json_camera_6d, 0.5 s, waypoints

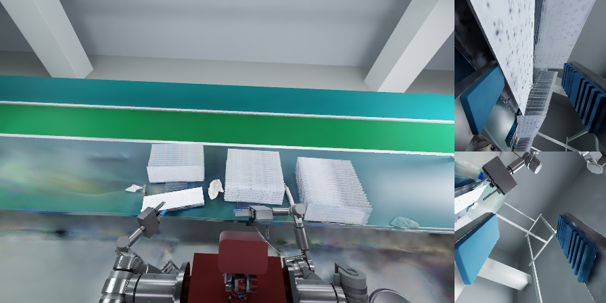R 47 310 982, -99 -1 -11, 11 -14 -98, 50. L -378 333 1156, 40 -44 80, -5 -89 -46, 49. Camera 1178, 3 -66 -75
{"right": {"position": [0.047, 0.310, 0.982], "rotation": [0.009, 0.990, -0.140, 0.113, -0.140, -0.984], "gripper": 0.050}, "left": {"position": [-0.378, 0.333, 1.156], "rotation": [-0.914, -0.144, 0.380, -0.050, -0.888, -0.457], "gripper": 0.049}}

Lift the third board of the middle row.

{"right": {"position": [0.045, 0.313, 0.982], "rotation": [0.020, 0.989, -0.146, 0.111, -0.148, -0.983], "gripper": 0.050}, "left": {"position": [-0.372, 0.338, 1.119], "rotation": [-0.916, -0.213, 0.340, -0.019, -0.823, -0.567], "gripper": 0.050}}
